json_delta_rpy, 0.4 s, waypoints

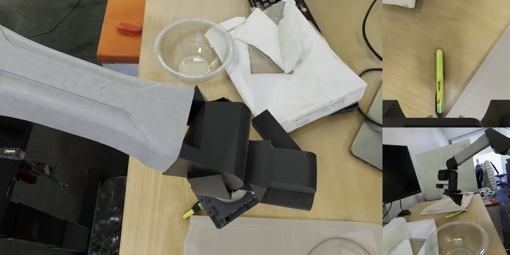R 495 -136 64, 23 13 -96, 46 -89 -1, 39. Camera 451 -234 542, 4 45 -89, 100 -7 0

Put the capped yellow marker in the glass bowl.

{"arm": {"position": {"x": 29.5, "y": 24.7, "z": -39.9}, "rotation": {"roll": 0.3, "pitch": 0.4, "yaw": 0.2}}}
